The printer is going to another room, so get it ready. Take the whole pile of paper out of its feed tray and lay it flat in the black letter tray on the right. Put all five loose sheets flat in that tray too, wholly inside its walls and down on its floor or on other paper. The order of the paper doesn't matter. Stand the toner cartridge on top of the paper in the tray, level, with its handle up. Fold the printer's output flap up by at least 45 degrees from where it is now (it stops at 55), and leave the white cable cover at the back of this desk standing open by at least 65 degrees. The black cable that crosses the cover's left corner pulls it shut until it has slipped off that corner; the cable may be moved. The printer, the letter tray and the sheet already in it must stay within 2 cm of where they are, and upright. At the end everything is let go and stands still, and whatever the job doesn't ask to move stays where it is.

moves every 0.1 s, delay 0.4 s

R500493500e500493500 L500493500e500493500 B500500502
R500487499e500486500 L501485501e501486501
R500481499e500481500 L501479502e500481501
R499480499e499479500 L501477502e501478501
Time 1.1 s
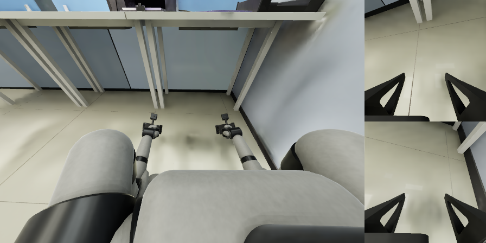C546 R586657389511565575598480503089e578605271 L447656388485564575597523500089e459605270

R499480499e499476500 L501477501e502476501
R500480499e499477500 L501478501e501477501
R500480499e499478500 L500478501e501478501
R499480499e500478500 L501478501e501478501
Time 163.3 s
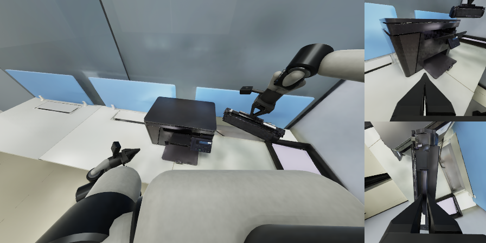C545 R584584339488599507564502577009e612509260 L443629322575519563564499423000e455604215

R537499492502510499491 L539501501503508497500e499498499
R528495497503507499491 L522502500502504498500e496497498
R525495498503507499491 L520501501501503499500
R527498497503508500491 L526499502502504499500
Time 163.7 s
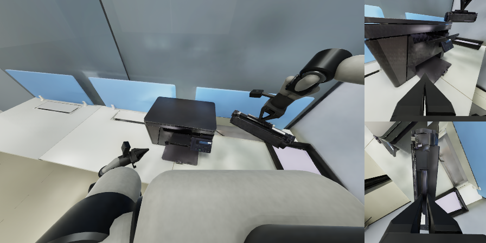C545 R593586335488599509572502570009e613508254 L455629322581515557557499418000e456605214

R536502494503510499491 L534498503502505498500
R528498497503507498491 L519498503502502499500
R525497498503507499491 L516496503
R527499499503508500491 L519494505
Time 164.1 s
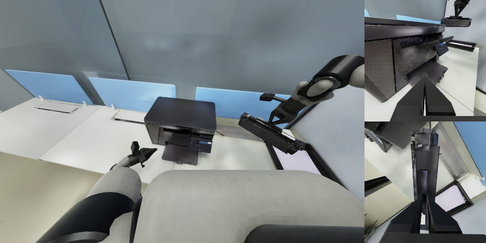C545 R604589331490599510579502562009e614508250 L466630323585510551551499414000e457605214

R536503495503510499491 L525493505
R527499497502507498491 L515498502
R525498498502507499491 L514497502
R529499499503508499491 L517495504
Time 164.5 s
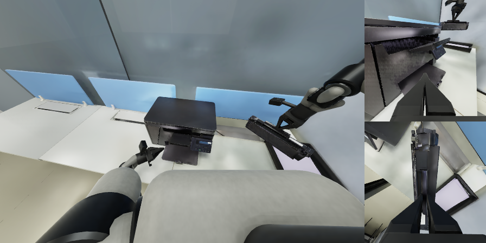C545 R614593328490599511585502553009e614508248 L476629324587508548548500412000e458605214

R537502496503510498491 L522492505e498498499
R527497497503507498491 L513495503e495497499
R524497498503507499491 L506492502
R528499499503508500491 L504486503
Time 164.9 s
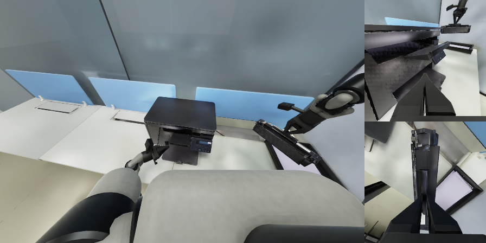C545 R624598325492599511590503544009e614508247 L483627325587508548548500412000e459606214

R538502497503510498491 L504480505
R526497500503507498491 L502488503
R523496503504506499491 L499488504
R528498502504508500491 L499484507
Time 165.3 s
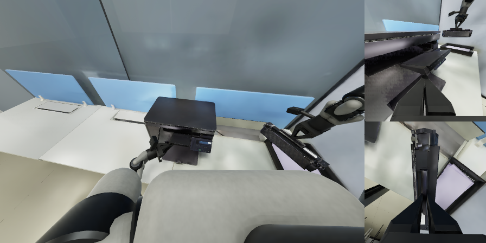C545 R635602322493599512594503534009e615509247 L488623327587508548548500413000e459605214

R538501498503510498491 L500479508e488497505
R525497500502506499491 L499484506e488497504
R521496503503505499491 L499488507
R527498505504507500491 L500489510
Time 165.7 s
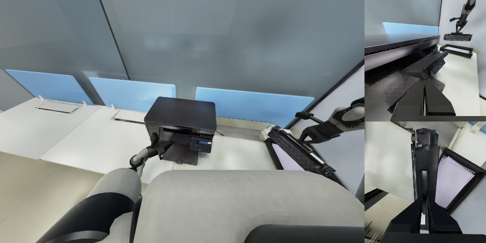C545 R645607318495599512597502523009e615511248 L489619328587508548548499412000e458605214

R535501500504510499491 L501485513
R525497499503507499491 L501489509
R521501502503506499491 L502491509e489498509
R524506506504508500491 L503490511e487497511
